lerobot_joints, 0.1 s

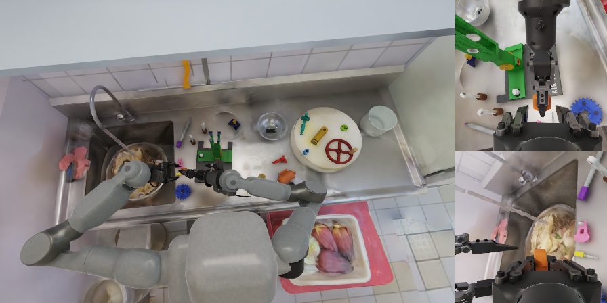R joints -22 55 -36 121 123 -6 43, 391 169 182, 36 78 -51, 15 -59 -79, 18. L joints -24 -14 54 -128 -15 30 62, 375 172 231, 24 -38 -89, -91 22 -34, 47. Camera 75 -44 1285, 34 -2 -94, -10 -100 -2
{"right_j1.pos": -21.6, "right_j2.pos": 54.8, "right_j3.pos": -36.1, "right_j4.pos": 120.7, "right_j5.pos": 122.5, "right_j6.pos": -5.8, "right_j7.pos": 43.0, "right_grip.pos": 20, "left_j1.pos": -24.2, "left_j2.pos": -13.8, "left_j3.pos": 53.8, "left_j4.pos": -127.5, "left_j5.pos": -14.8, "left_j6.pos": 29.8, "left_j7.pos": 61.9, "left_grip.pos": 52}

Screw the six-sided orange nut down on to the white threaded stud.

{"right_j1.pos": -21.4, "right_j2.pos": 54.5, "right_j3.pos": -36.1, "right_j4.pos": 120.8, "right_j5.pos": 122.8, "right_j6.pos": -5.9, "right_j7.pos": 42.8, "right_grip.pos": 0, "left_j1.pos": -24.2, "left_j2.pos": -13.7, "left_j3.pos": 53.9, "left_j4.pos": -127.4, "left_j5.pos": -14.8, "left_j6.pos": 29.7, "left_j7.pos": 62.0, "left_grip.pos": 52}
